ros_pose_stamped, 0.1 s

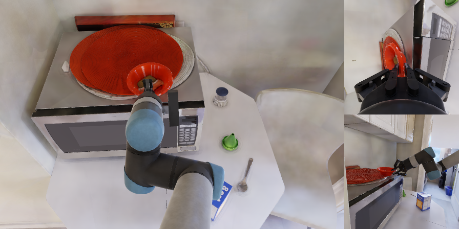R 631 153 352, 82 20 -53, -51 -13 -85, 16. Camera 129 -9 912, 61 11 -78, 18 -98 -1
pose: {position: {x: 0.6311, y: 0.1535, z: 0.3518}, orientation: {x: -0.688, y: 0.540, z: -0.300, w: 0.381}}
gripper: {position: 0.0160}

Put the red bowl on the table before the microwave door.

pose: {position: {x: 0.6343, y: 0.1543, z: 0.3682}, orientation: {x: -0.688, y: 0.540, z: -0.300, w: 0.381}}
